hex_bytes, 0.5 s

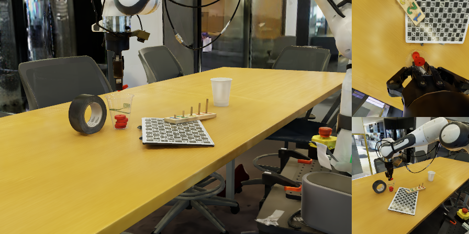R -185 207 1326, 1 100 0, 10 0 -99, 36. Camera 349, 0 23 97, 100 2 0

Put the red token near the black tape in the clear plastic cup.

7FF8089CC80A7F37FCFFF
